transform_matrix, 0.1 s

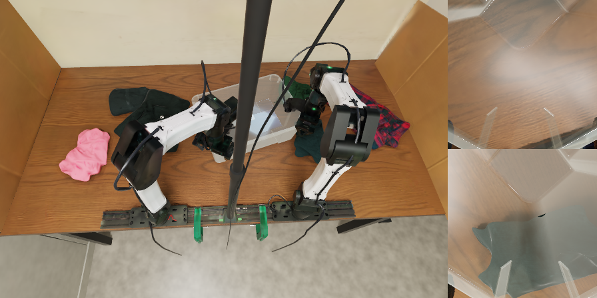R 305 -297 125, -3 1 -100, 90 -44 -3, 93. L 197 47 123, -3 2 -100, -45 -89 -1, 93. Camera -190 38 893, 46 -3 -89, -4 -100 1
right matrix: 0.436 0.899 -0.027 0.305 0.900 -0.436 0.007 -0.297 -0.005 -0.028 -1.000 0.125; gripper: 0.093
left matrix: 0.892 -0.451 -0.029 0.197 -0.451 -0.892 0.022 0.047 -0.036 -0.007 -0.999 0.123; gripper: 0.093

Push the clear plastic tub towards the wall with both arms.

right matrix: 0.459 0.888 -0.033 0.309 0.889 -0.459 0.004 -0.278 -0.012 -0.031 -0.999 0.109
left matrix: 0.893 -0.450 -0.028 0.213 -0.449 -0.893 0.021 0.038 -0.034 -0.006 -0.999 0.106
